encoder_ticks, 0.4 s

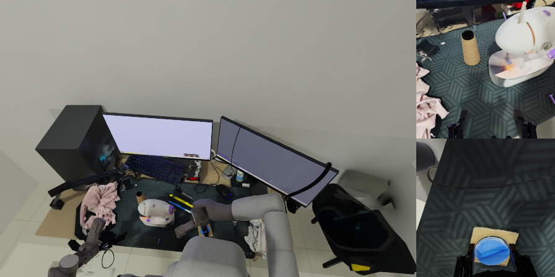R joints 94 -1 -124 -89 43 48 41, 330 29 19, 4 -7 -100, 89 45 0, 52. L joints 58 24 -57 -119 -26 21 -56, 257 445 125, 75 -31 -59, -37 -93 1, 70. Camera -45 16 1168, 68 3 -73, 8 -100 3
3114,2042,632,1036,2535,2592,2519,52,2705,2320,1402,695,1753,2292,1414,70

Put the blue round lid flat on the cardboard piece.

3127,2052,645,1021,2541,2599,2526,64,2705,2320,1402,695,1753,2292,1414,70
